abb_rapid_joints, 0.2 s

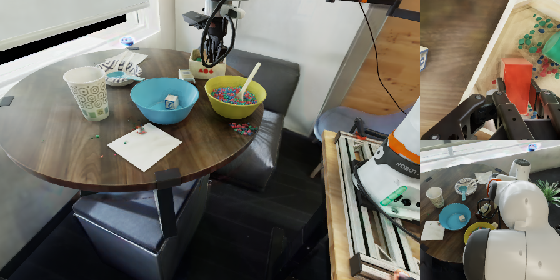R joints -15 26 -8 -103 8 126 107, 591 -232 30, -4 7 -100, 71 -70 -8, 30. Camera 342 534 359, 22 -73 -65, -93 -36 9
MoveAbsJ [-15.1,25.9,-8.1,-103.1,7.7,125.6,107.5], vmax, fine, tool0;
g_MoveTo 29.7;

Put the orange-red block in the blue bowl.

MoveAbsJ [-15.0,24.9,-8.1,-103.0,7.4,124.5,107.6], vmax, fine, tool0;
g_MoveTo 0.3;
